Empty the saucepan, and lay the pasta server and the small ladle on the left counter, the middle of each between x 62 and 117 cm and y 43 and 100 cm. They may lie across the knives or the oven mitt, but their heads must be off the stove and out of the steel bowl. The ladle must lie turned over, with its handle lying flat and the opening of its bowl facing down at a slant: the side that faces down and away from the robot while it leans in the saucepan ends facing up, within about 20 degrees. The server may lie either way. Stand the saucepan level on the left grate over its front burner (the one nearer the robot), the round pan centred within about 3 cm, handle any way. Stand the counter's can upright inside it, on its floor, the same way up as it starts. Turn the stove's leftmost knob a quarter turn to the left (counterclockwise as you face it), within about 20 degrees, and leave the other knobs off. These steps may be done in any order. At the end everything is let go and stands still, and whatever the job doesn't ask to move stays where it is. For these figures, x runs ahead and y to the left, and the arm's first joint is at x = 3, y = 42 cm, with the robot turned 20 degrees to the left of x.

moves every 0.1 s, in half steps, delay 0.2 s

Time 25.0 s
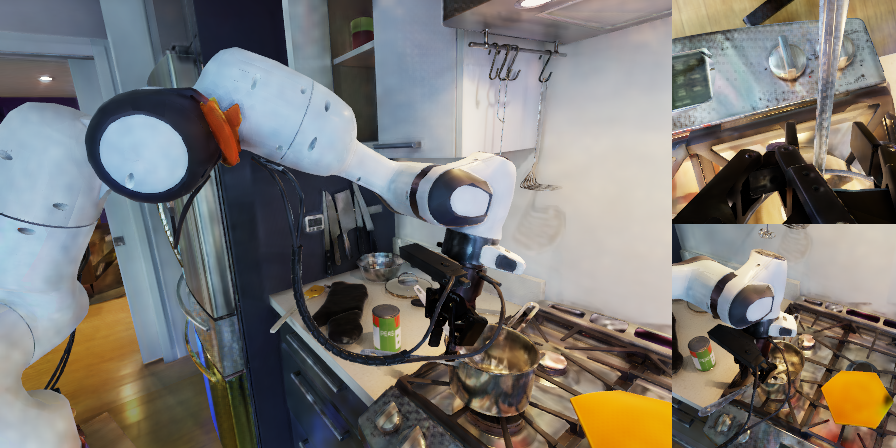C513 R541597383474596491469501595043e451495348

R491520500
R493516501
R493512501
R496508500
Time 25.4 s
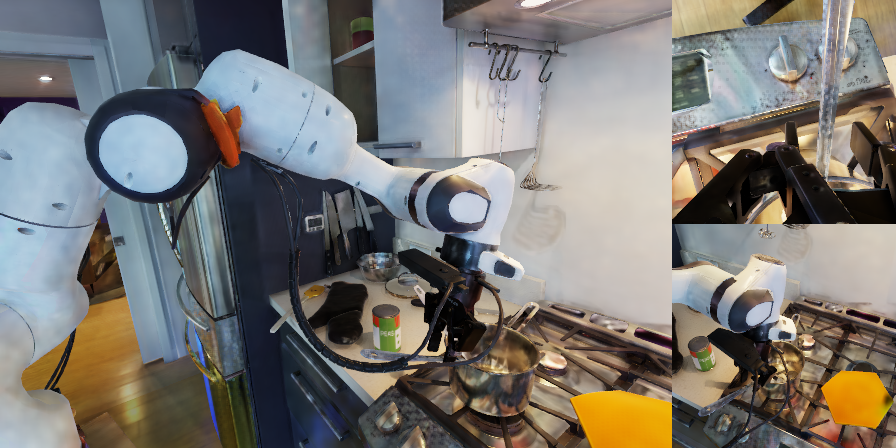C513 R541599383474596491469501595043e451495348

R496506500
R496506500
R496506500
R494504499
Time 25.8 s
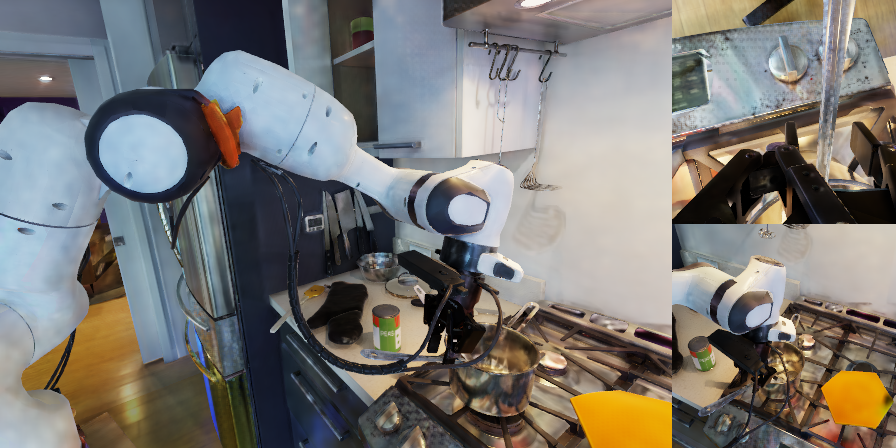C513 R540600383474596491469500595043e451495348

R492500498
R495496497
R496494498
R497494501
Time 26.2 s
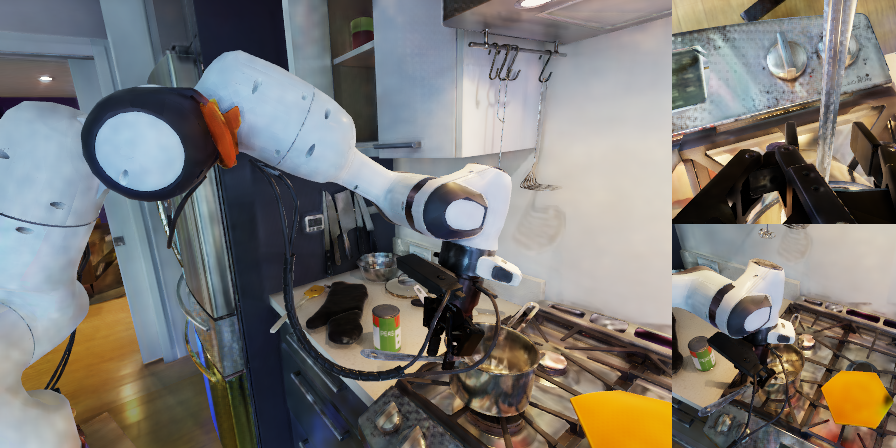C513 R540601383475597492469500595043e451495348

hold
hold
R501504503
R503504504
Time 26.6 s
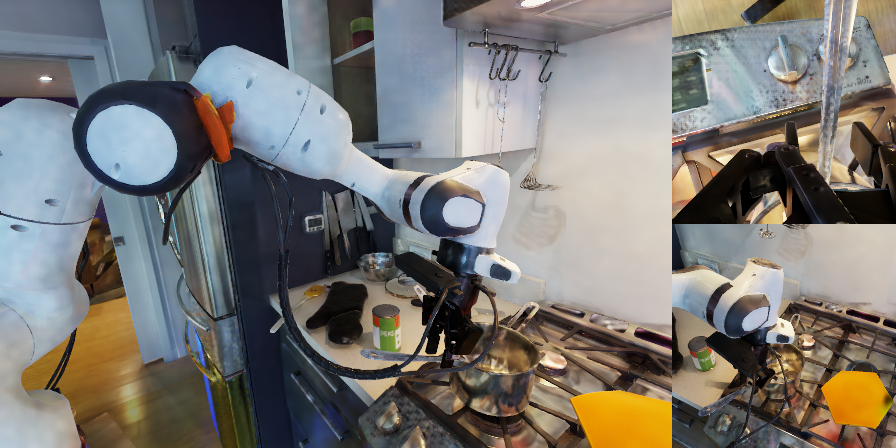C513 R540600382476597492470500595043e450494348

R503502504
R503502504
R503502504
R504502502
R504502502
R504502500
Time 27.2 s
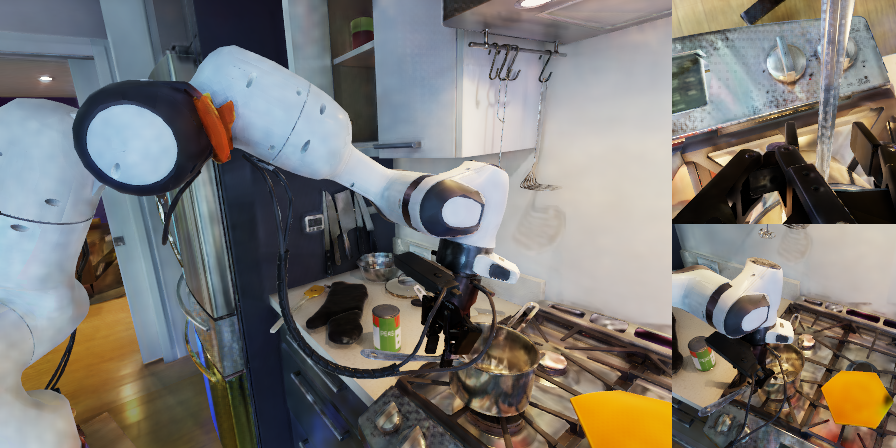C513 R539600382475597492470500595043e450494348

R504502500
R504502500
R504502500
R504502502
hold
R504500502500500500460
R504500500500500500460
R503500499500500500460
R503500499500500500470
R501500498500500500480
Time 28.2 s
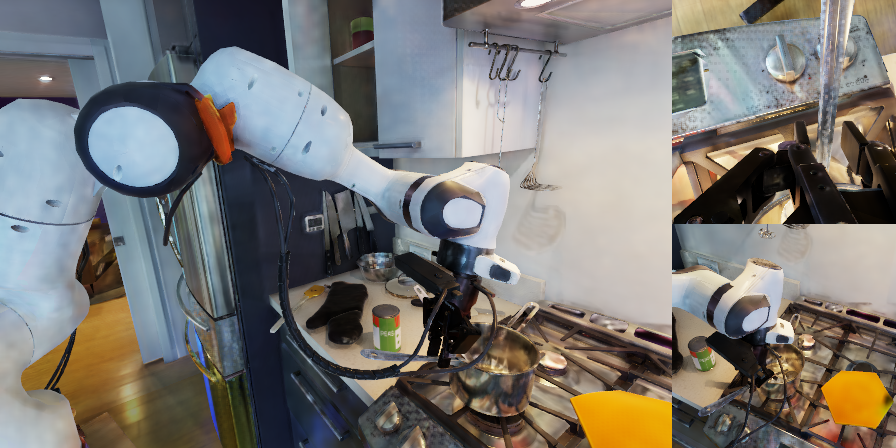C513 R540600383475597492470500595024e450494348

R500500500500500500490
R498498499499500502490
R498498499499500502490
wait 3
R496498498
R496498498
hold
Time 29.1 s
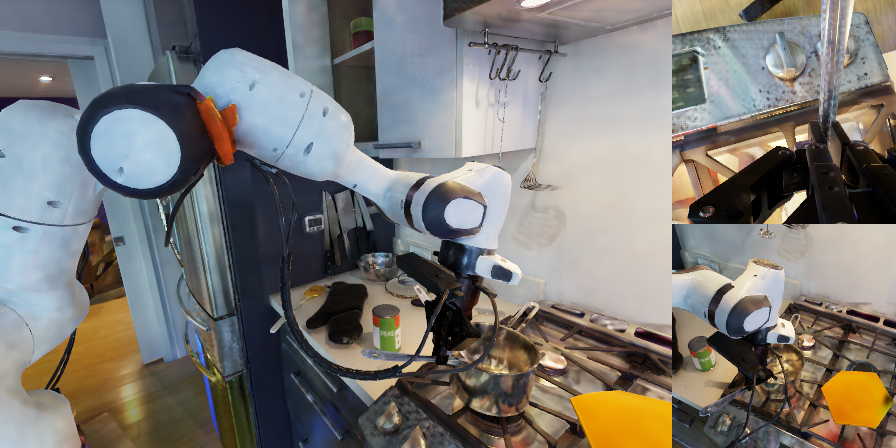C513 R540600383475597493470500596009e450494348

hold
hold
hold
R497492501502500496490
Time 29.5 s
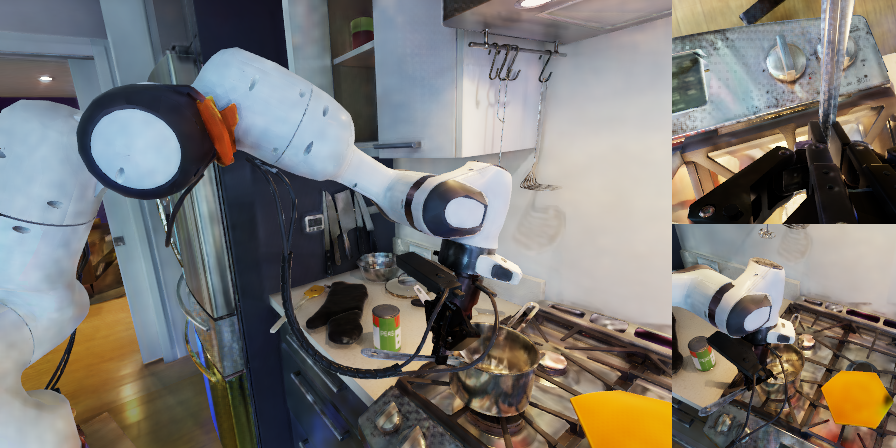C513 R540600382475596492471500596009e450494348

R496484500501500494490
R489460499504500487490
R486434497506500478490
R480404499510502467490
R474384498514502458490
R475374506515506452490
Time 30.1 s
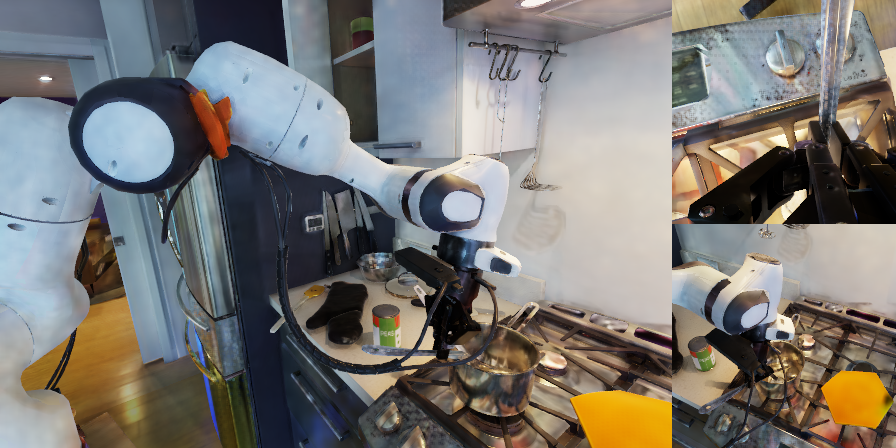C513 R541596383479598494471500596009e447491348

R477374511517506448490
R480392531516514450490
R484412550516520454490
R483444565515528465490
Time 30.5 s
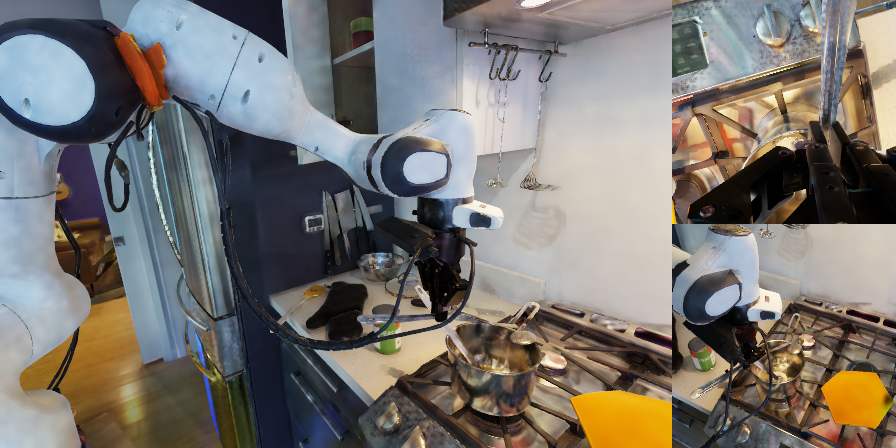C513 R542578387499600501473498596009e433480347

R486468578513532473490
R491484582513532478490
R496490585512532479490
R501490583512532481490
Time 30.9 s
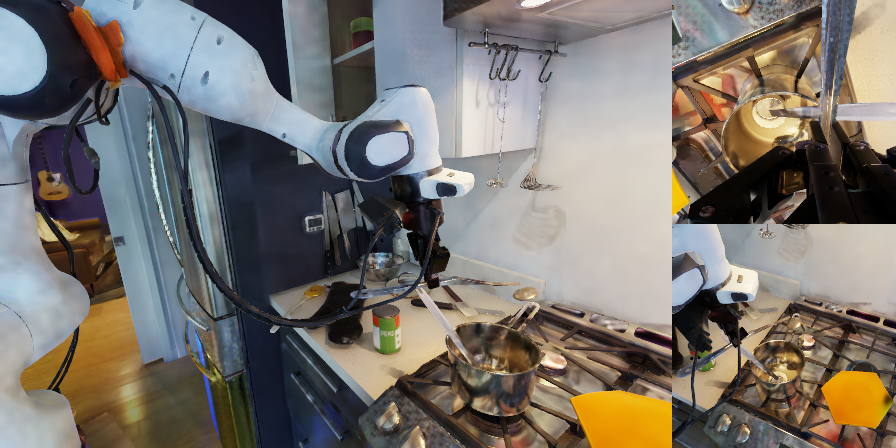C513 R541569399516599507485495599009e423475348

R506490583512532481490
R507494557508522484490
R511496559508522484490
R515496565508526484490
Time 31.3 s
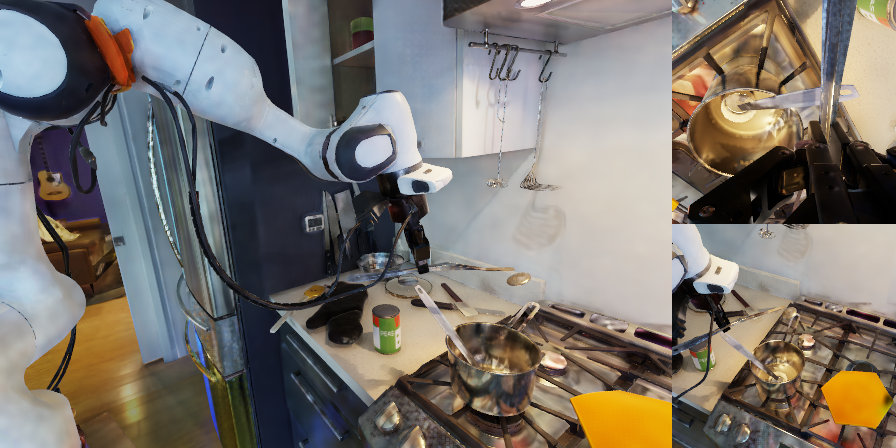C513 R541567413523597510501489599009e423475351

R518496580511530483490
R516496566509520487490
R518502571509520487490
R522506573509522487490
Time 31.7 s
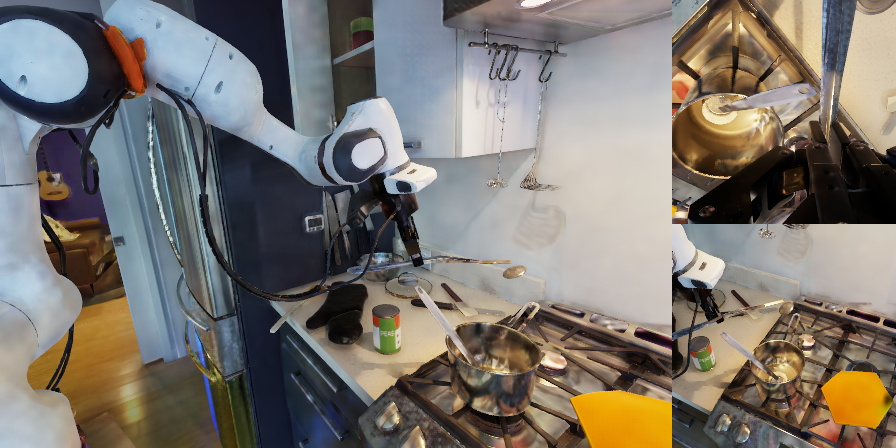C513 R541567423529595510513485598009e424476353

R524510583512526486490
R522520591512528486490
R520528595513528487490
R520534595512528488490
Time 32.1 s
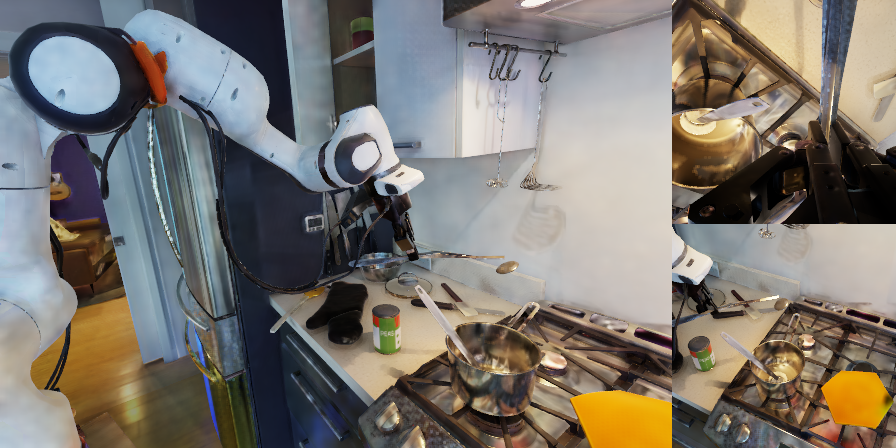C513 R541568434534594510525481595009e427479357

R522526569510518489490
R522526569509518491490
R523526571510520489490
R522528582510524489490
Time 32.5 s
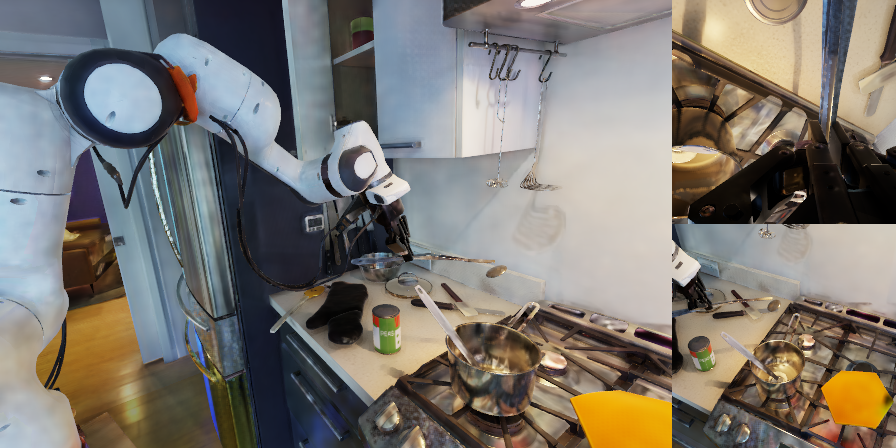C513 R541574446537592510537476590009e432483363

R519522570510516489490
R517526575509516491490
R520528577510520489490
R520530586510522489490
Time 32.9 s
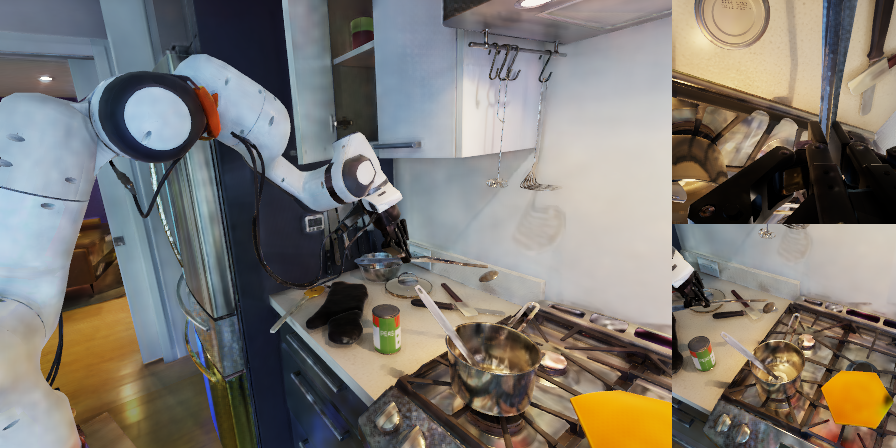C513 R542579456540591509546471584009e435488369

R518524571507516490490
R517526573507518490490
R519526574507520490490
R519530583509524491490
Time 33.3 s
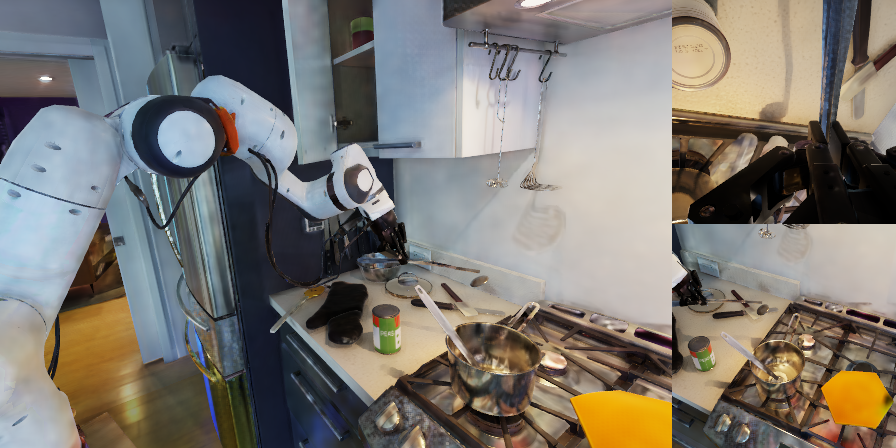C513 R542584467543590509554466577009e438494376

R516522568506518492490
R517526571506518492490
R519528574507520490490
R521532584507522490490
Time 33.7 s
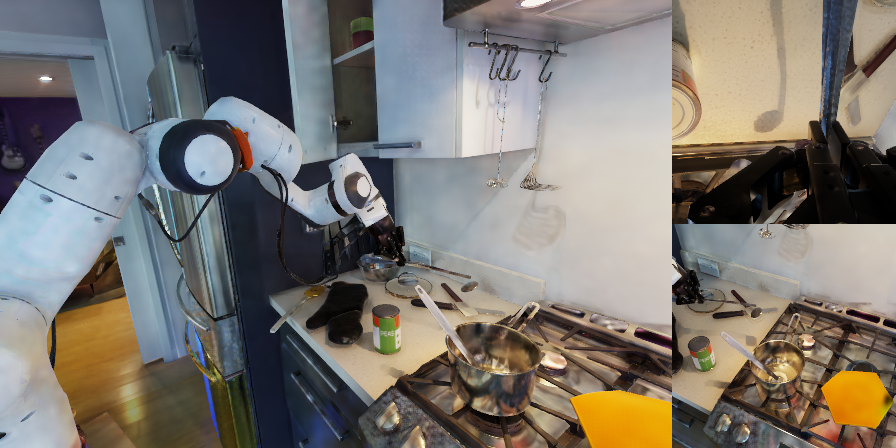C513 R542589477545589508562462569009e440501383

R520522568505516489490
R519534565505516489490
R523544562505516489490
R524550559504516491490
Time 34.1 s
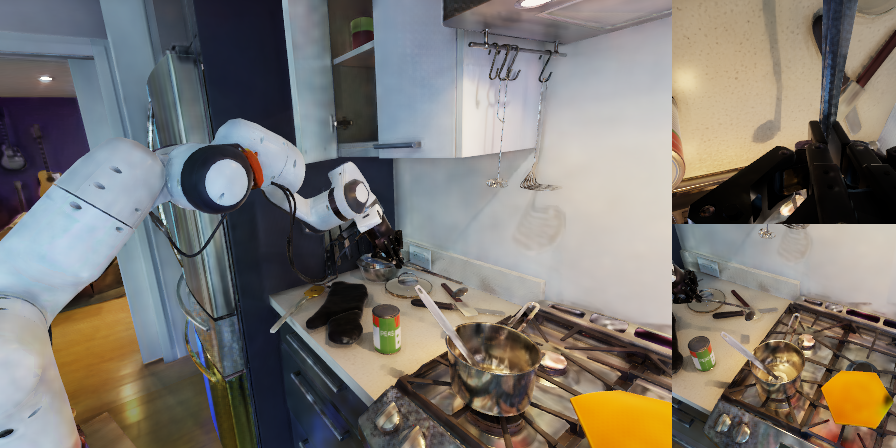C513 R542595487547588507568459561009e441511390

R523564554503514490490
R524576547503510490490
R523578540504508491490
R522580533504506491490
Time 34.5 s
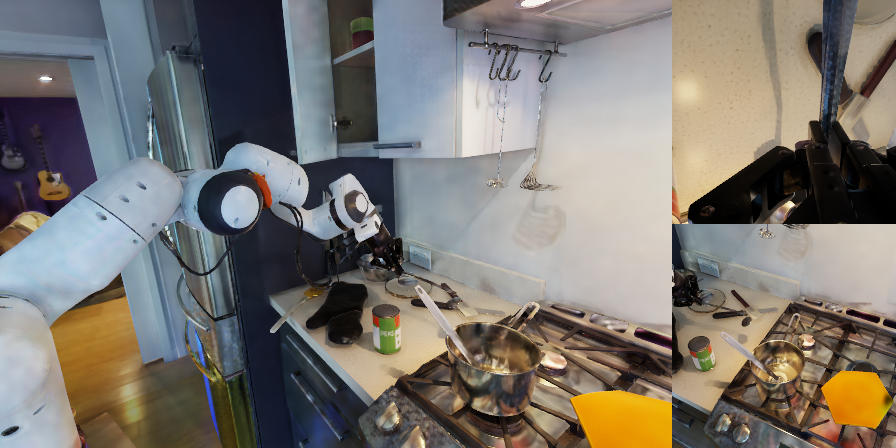C513 R543604493548588504573457553009e442522397

R521576526504504491490
R519564525503502490490
R515552523504500491490
R514540525504498491490
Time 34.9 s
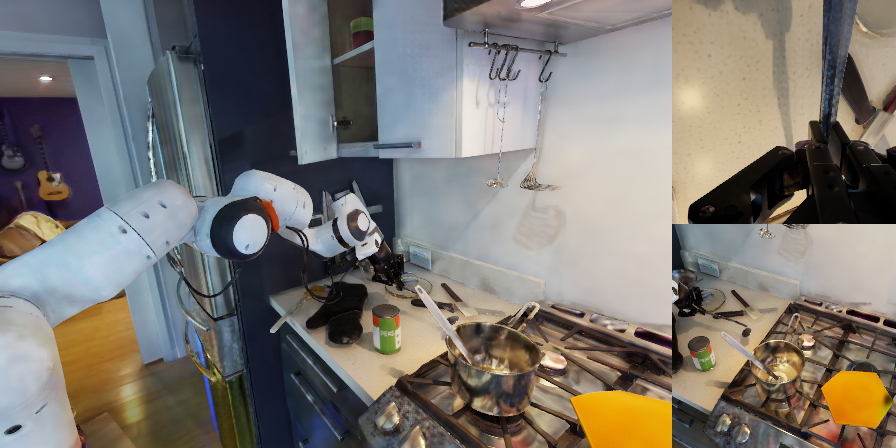C513 R545618495549587502575457549009e443535400

R513528524504496493490
R514520522504496493490
R512510521504496493490
R509506518504494493490
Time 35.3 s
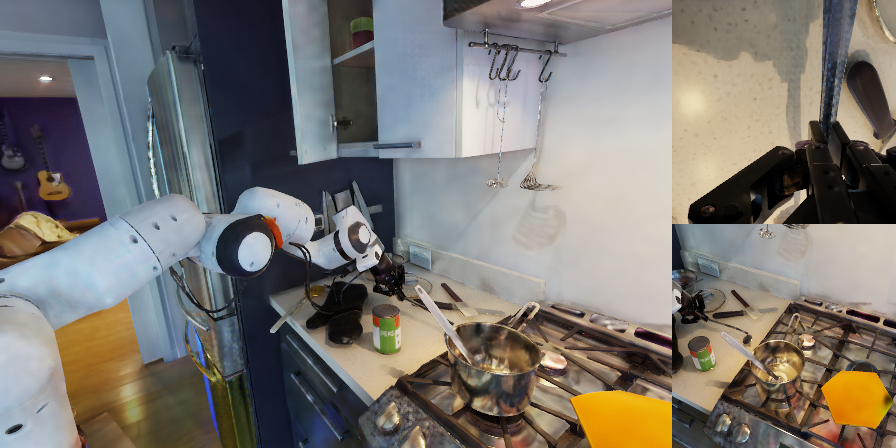C513 R545627496549587501576456548009e443543401

R507504517504494493490
R505504518503494495490
R506506519503496495490
R506506519503496495490
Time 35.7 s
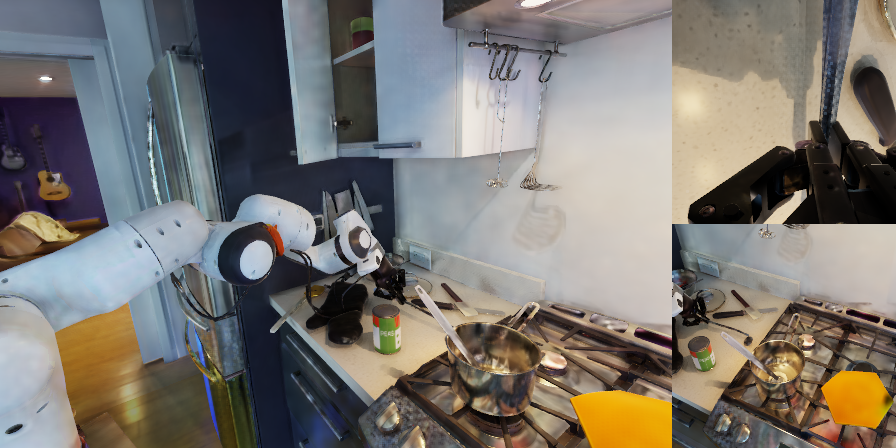C513 R546630496550587501576456548009e443546402

R505510516503496495490
R502508514503496495490
R501504512502496496490
R501500512
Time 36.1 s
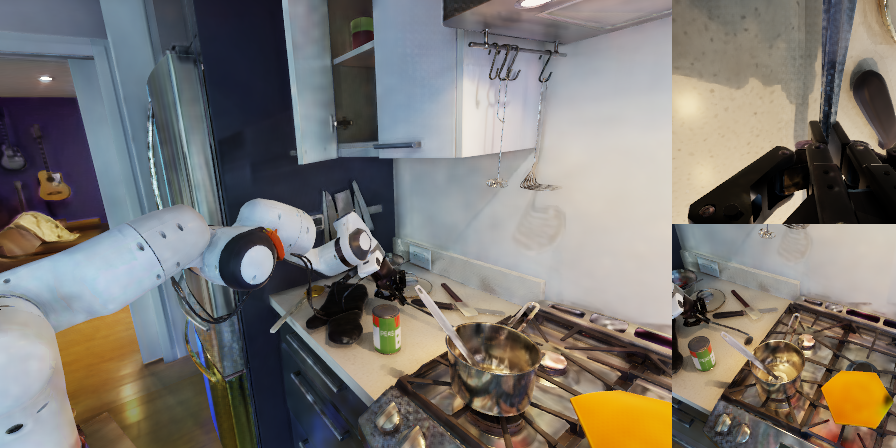C513 R546631497551586502575455548009e443549402

R501500512
R501500512
R501500512
R503500513
R501498512
R502498510
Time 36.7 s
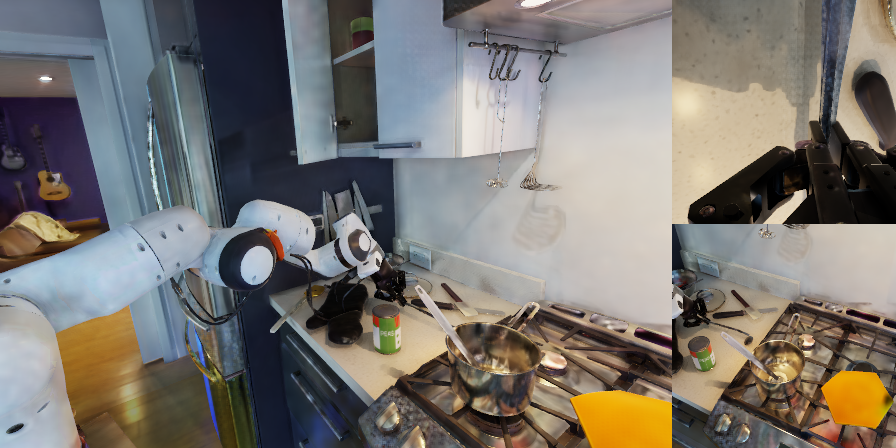C513 R546631497551586502574454549009e443549402

R502498505
hold
hold
hold
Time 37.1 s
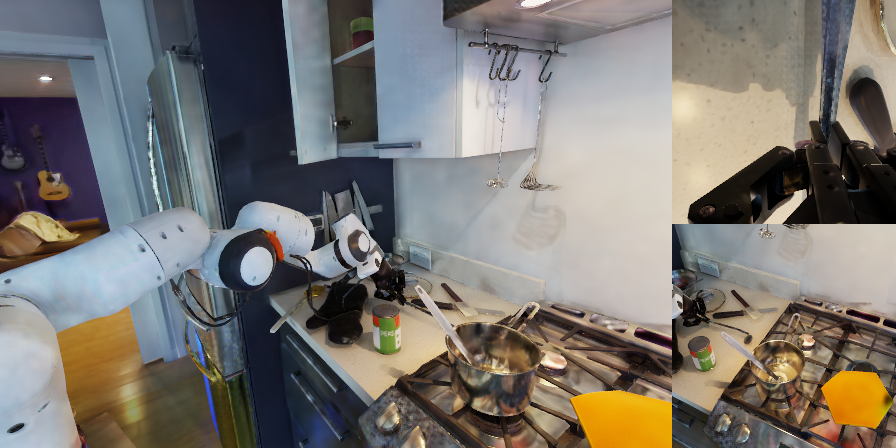C513 R546631498552585503574453549009e443550402

hold
R501500498500498500518
R501500498500498500518
R501500498500498500518
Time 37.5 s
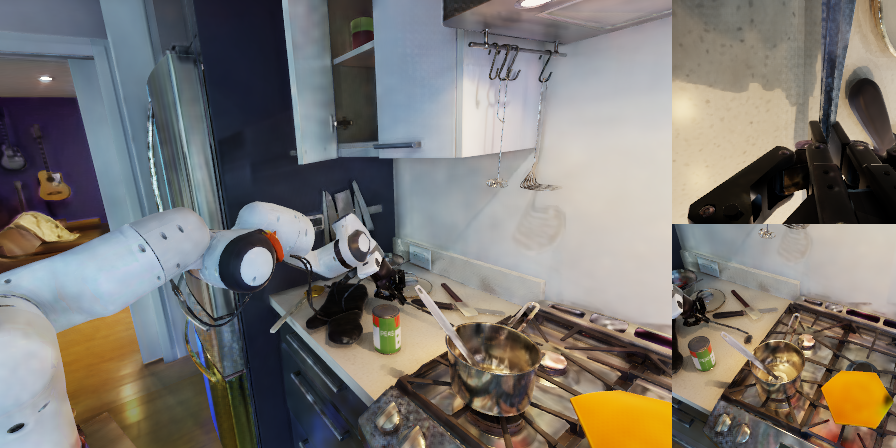C513 R546631498552585504574453549009e443550402

R500502496499500502509
R498502495
R498502495
R498502495
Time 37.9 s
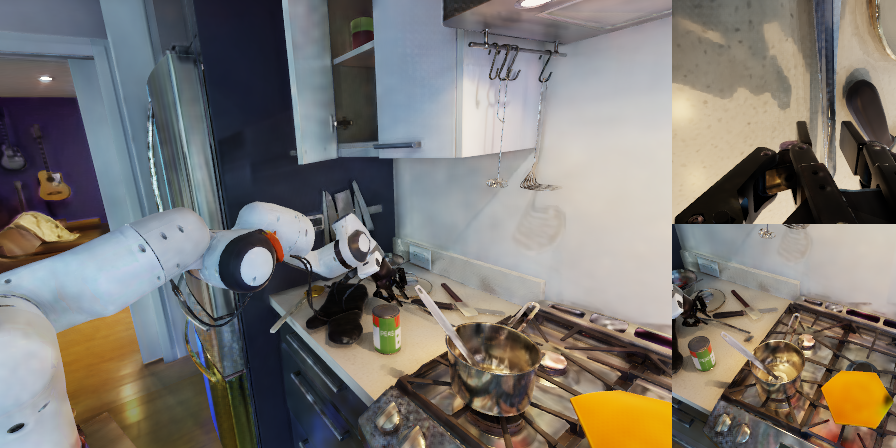C513 R547631499552585504573453549027e443550402

R498502495
R497502496
hold
hold
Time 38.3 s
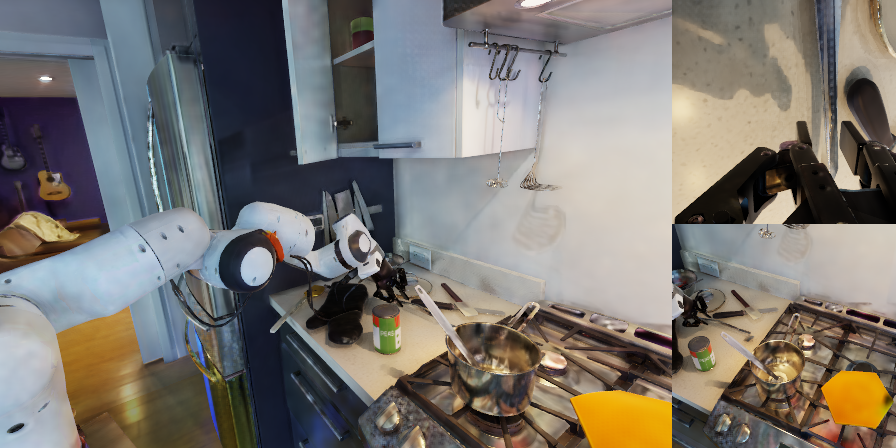C513 R547631498552585504573453549027e443550402

R494486499
R491474500498500499500
R480440495494500499500
R471408490490502497500
R459376471478504496506
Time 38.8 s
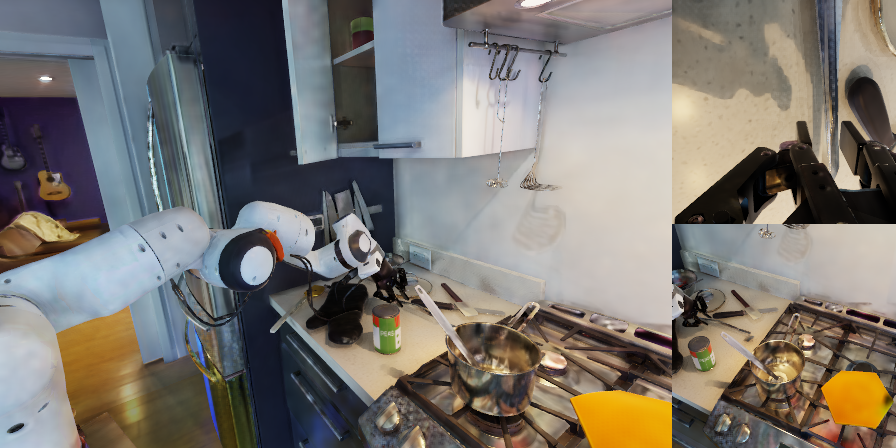C513 R547630498552585504573453549027e443548402

R451356451466506492506
R446350424454508489511
R446350406446508487507
R448368388443510485510
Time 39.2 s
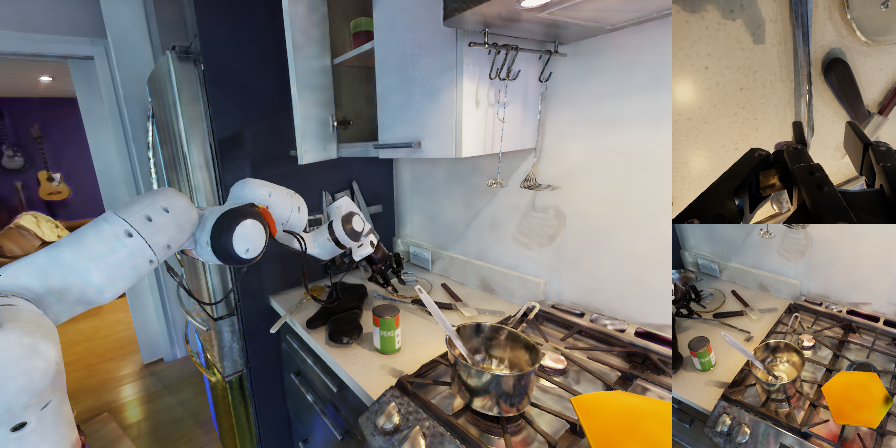C513 R543615497553585497573456552034e440536403

R454384377441510484500
R462414374444508483506
R469434378447508485500
R475450392455506487500
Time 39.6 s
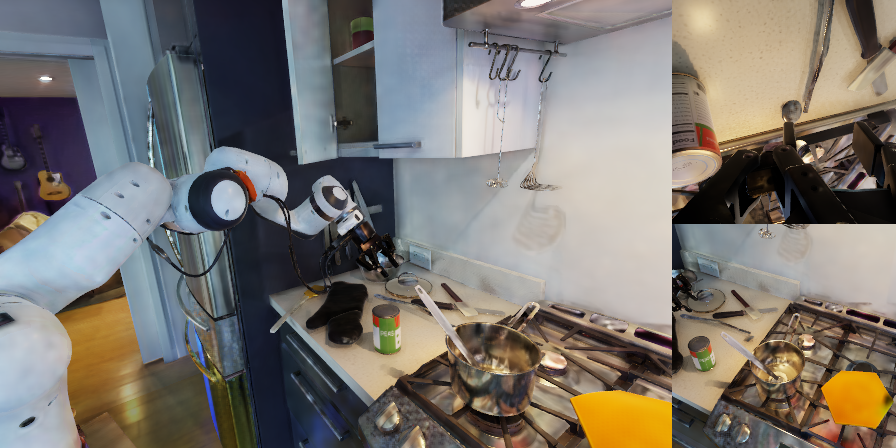C513 R536597484557578474573467559046e432522404

R478454395458506486500
R478452395456504485500
R477452402459504484500
R475450401459504484505
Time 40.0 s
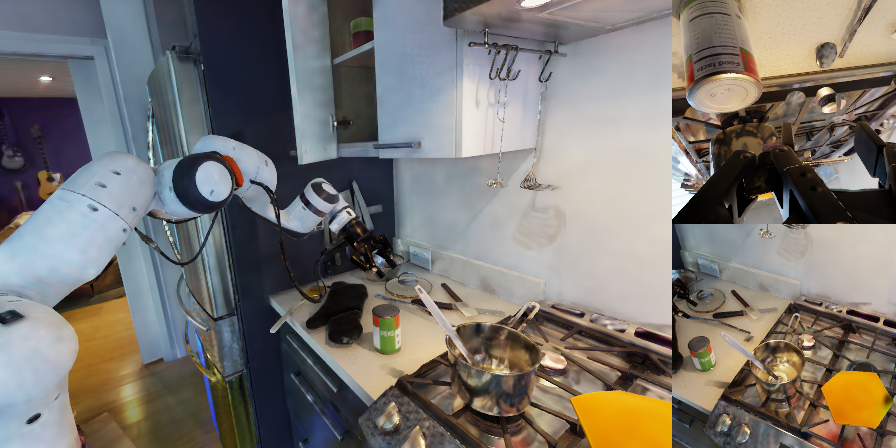C513 R532592469558568456574477563048e427515404

R475446401459504484505
R477446406461504485500
R487450404461502485500
R496456404461502485500
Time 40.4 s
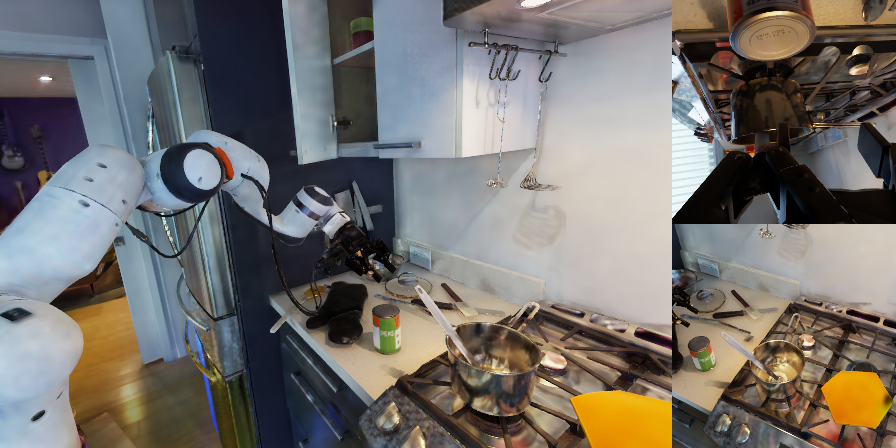C513 R529589456559556442575487564053e423511403

R501460411465502485500
R510468425470500488500
R516472441475500488500
R519472453479498488500
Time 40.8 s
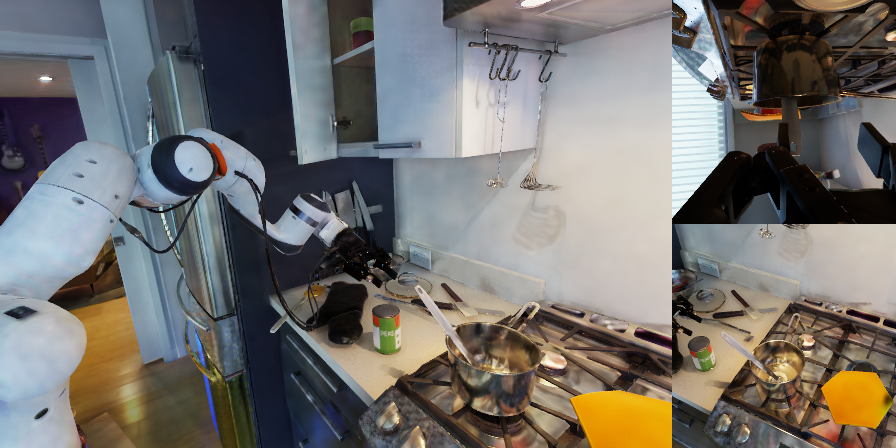C513 R528587442560542432577495564053e421508403

R518472464483498489500
R517472475486498488500
R512472484487498489500
R514472489489496490500
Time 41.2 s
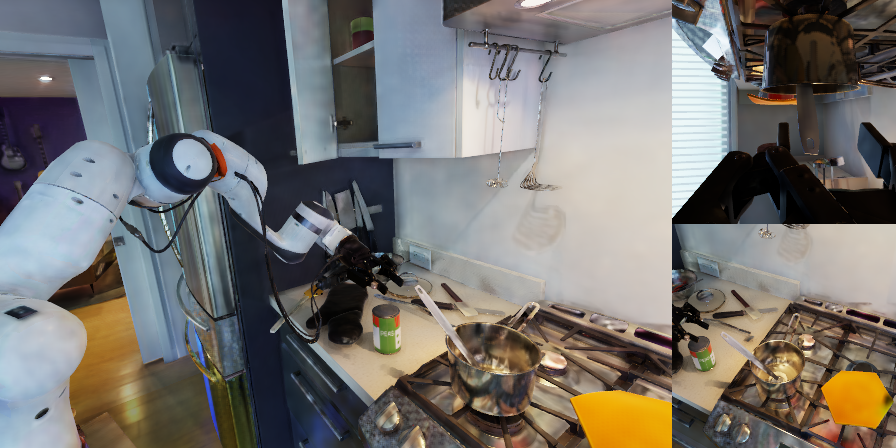C513 R530587434559536428577499563053e421508402

R515474492489496490500
R518476491489496490500
R518478491489496490500
R518478495491496491500
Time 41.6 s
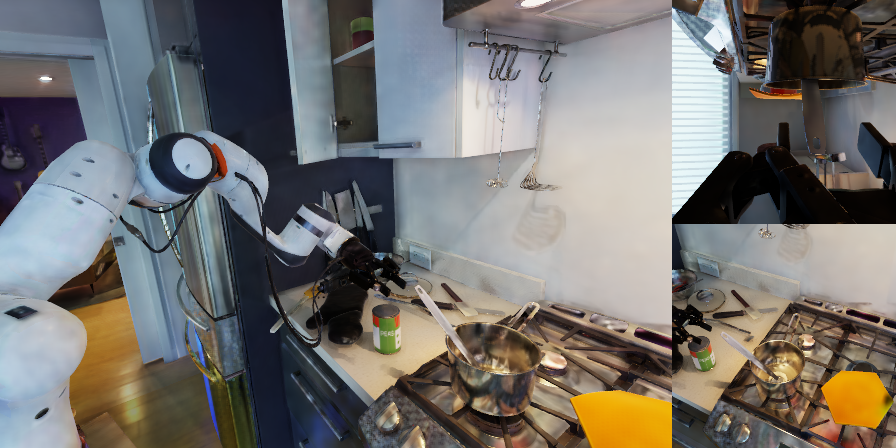C513 R531587431559533427578501563053e421508402

R515478501493496492500
R513478506494496490500
R513478509494496490500
R513478509495496491500
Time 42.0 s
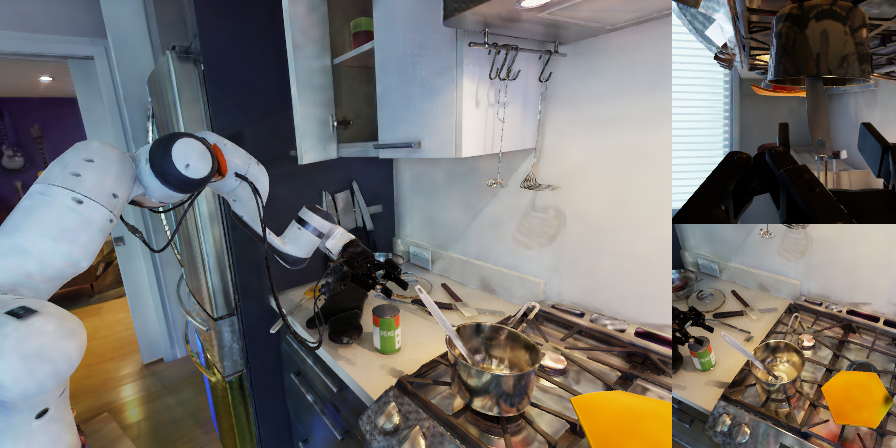C513 R532587430559532426578501563053e421508402

R512478508495496491500
R510482507495498493500
R505488507496498494500
R503492508
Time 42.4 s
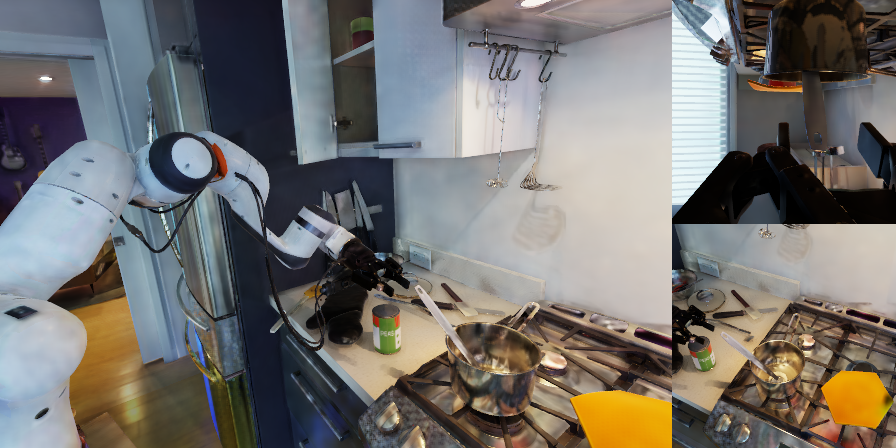C513 R533586430561530426577501564053e421508402

R501496507
R500498504
hold
hold
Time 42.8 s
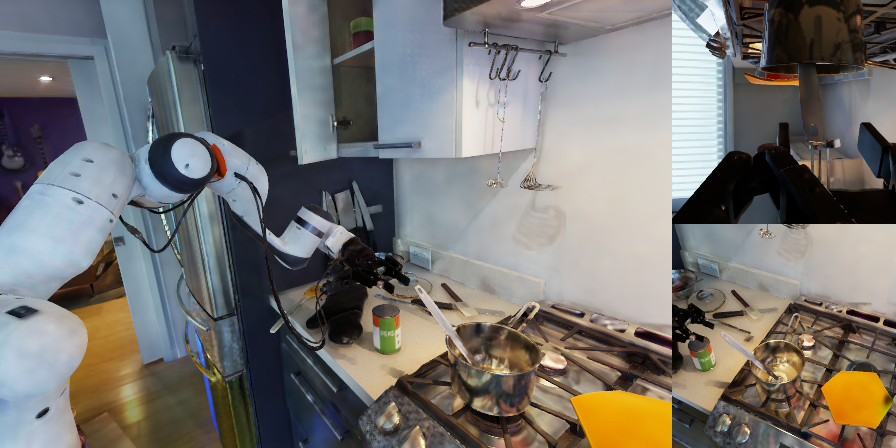C513 R533584430562528427576501565053e421508402

hold
hold
hold
hold
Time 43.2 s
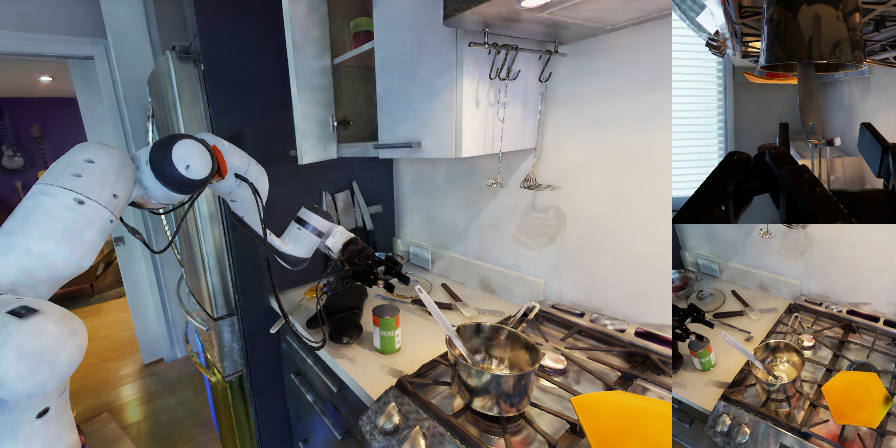C513 R533584431562527426576500565053e421508403

hold
R504504493
R508506488
R517512475502498501500
R524518465
R535524452502494501500
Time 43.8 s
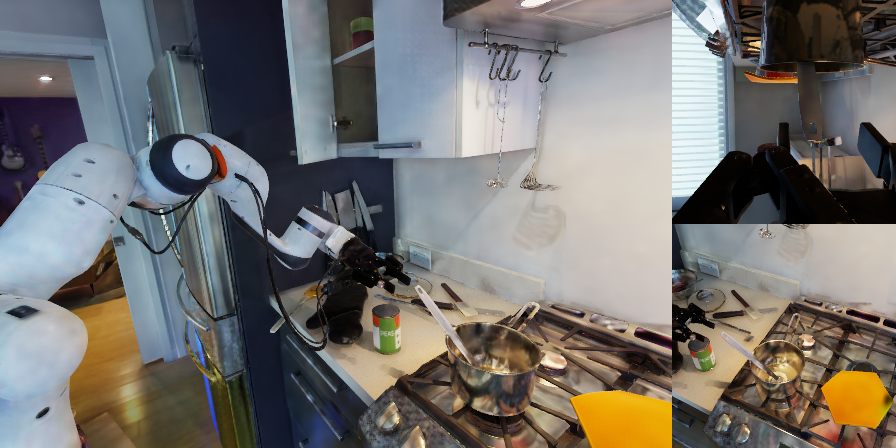C513 R534584430562527426577500564053e421508403

R541530449503492504500
R532526458503492504500
R528524462504494504500
R522520469504494504500
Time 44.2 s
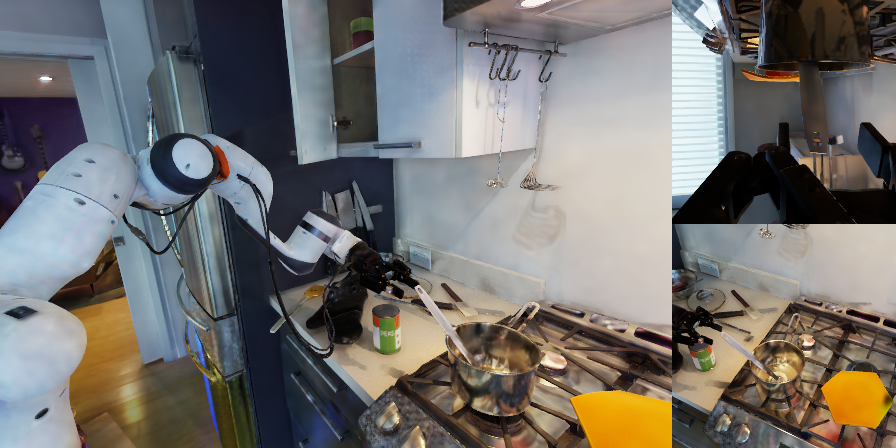C513 R539586425563525426576500565053e422508402

R520520472504494504500
R514518476504494504500
R513516478504496504500
R512516479504496504500
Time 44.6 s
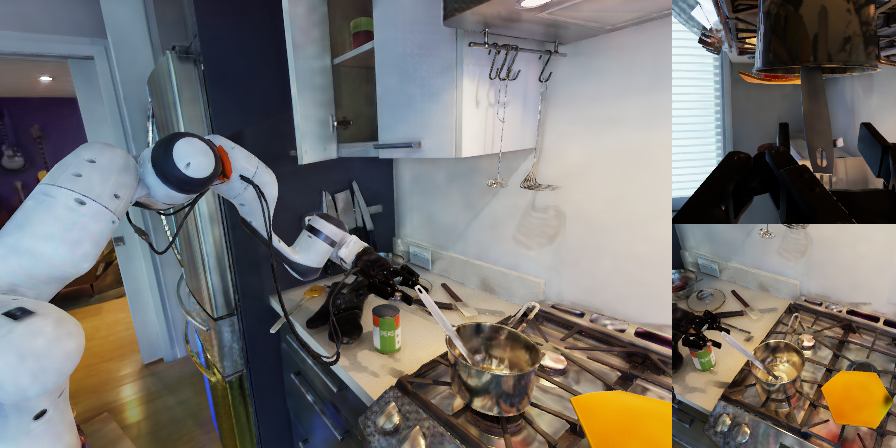C513 R542588420563525426576500565053e424508401

R512516479504496504500
R514516480504494504500
R511516483504494504500
R510516485504494504500
